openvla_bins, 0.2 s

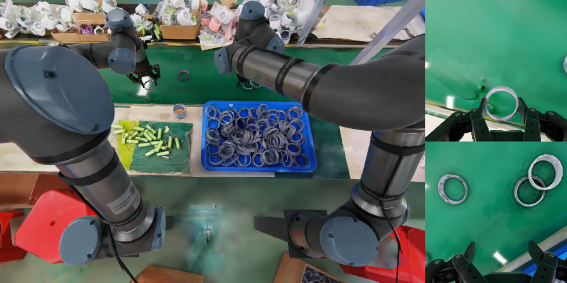R 86 -290 860, -14 42 90, 74 65 -19, 87. L -297 -272 858, -1 36 93, 97 -23 10, 57. Camera 756, 0 -37 -93

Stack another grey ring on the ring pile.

167 120 137 122 138 165 255 128 128 128 128 128 128 48
